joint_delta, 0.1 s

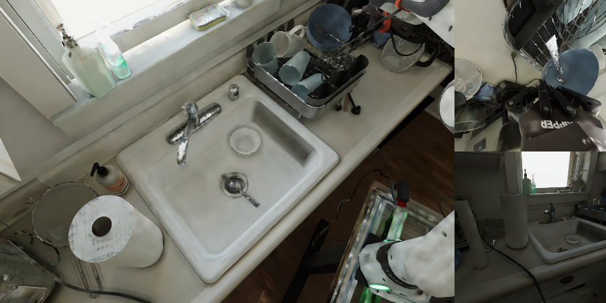R joints -42 25 -19 -89 29 134 -10, 450 -634 213, 39 -24 -89, 84 49 24, 3. Camera 398 306 806, 25 -39 -88, -85 -53 -1

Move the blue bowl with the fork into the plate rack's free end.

R525507484496447516539497
